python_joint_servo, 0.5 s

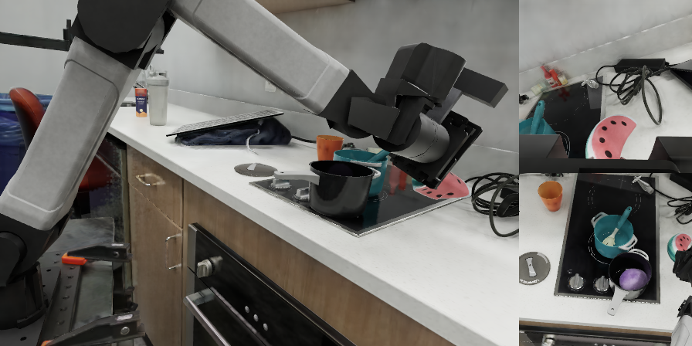R joints -13 118 87 13 -34 10, 580 -33 99, 90 37 -25, 28 -90 -33, 28. Camera 135 -426 234, 35 89 -28, 93 -35 7
arm.servo_j([-0.233, 2.053, 1.523, 0.229, -0.600, 0.168])
arm.gripper.move(0.028)

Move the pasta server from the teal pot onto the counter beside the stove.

arm.servo_j([-0.386, 2.010, 1.035, 0.927, -0.498, 0.481])
arm.gripper.move(0.026)
